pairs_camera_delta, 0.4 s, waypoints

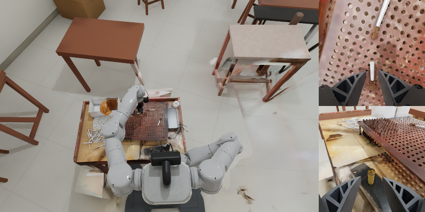R -33 325 1323, -76 -16 63, 49 -78 39, 36. L -155 36 1434, -2 49 87, 38 81 -45, 29. Camera 1379, -2 -46 -89

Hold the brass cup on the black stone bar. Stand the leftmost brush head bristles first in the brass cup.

R: position x=-23 y=-3 z=+20 rotation rx=-0.1 ry=-0.6 rz=+0.3 grip=-1 | L: position x=+1 y=+14 z=+24 rotation rx=-0.3 ry=+0.3 rz=-0.1 grip=-1
